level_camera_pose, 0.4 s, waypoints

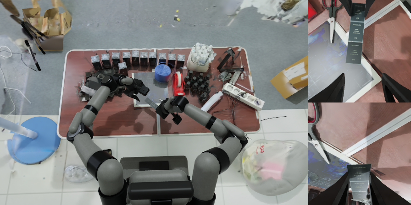R 54 1198 386, -31 92 23, -63 -1 -78, 27. L -55 1148 446, 45 85 -27, -54 2 -84, 49. Camera 1272, 2 94 34, 100 -2 0
R514800346469592523437499422027 L486787362545585473446502416049

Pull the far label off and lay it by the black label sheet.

R514799345468592523443500418016 L493792361546584473443505418049
